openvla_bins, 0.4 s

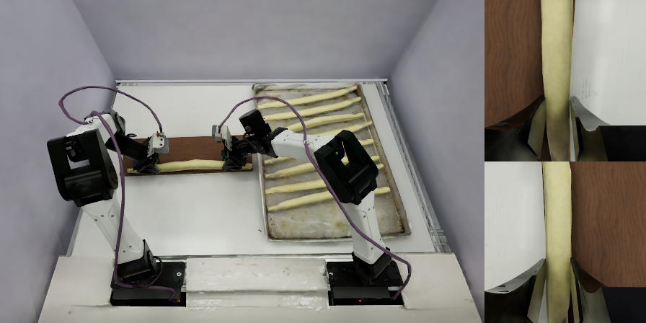R -62 6 939, -83 30 47, 1 -84 54, 27. L -286 18 933, 65 35 67, 13 82 -55, 27. Camera 859, 1 -50 -87

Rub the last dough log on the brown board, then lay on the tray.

128 128 128 129 128 128 37 128 128 128 129 128 128 36
